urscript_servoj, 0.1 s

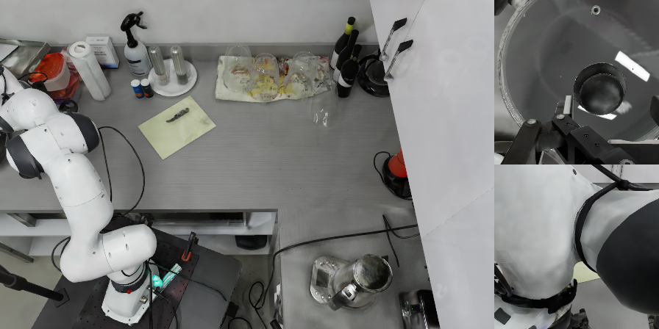R joints 41 37 21 -94 -16 127 -75, 358 582 168, -1 -1 -100, -60 -80 1, 75. Camera -122 -452 1474, 42 16 -89, 35 -94 0
servoj([0.7069, 0.6477, 0.3661, -1.6330, -0.2822, 2.2224, -1.3121])
rq_move(36)

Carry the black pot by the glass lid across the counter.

servoj([0.7109, 0.6779, 0.3577, -1.6151, -0.2989, 2.2438, -1.3083])
rq_move(39)
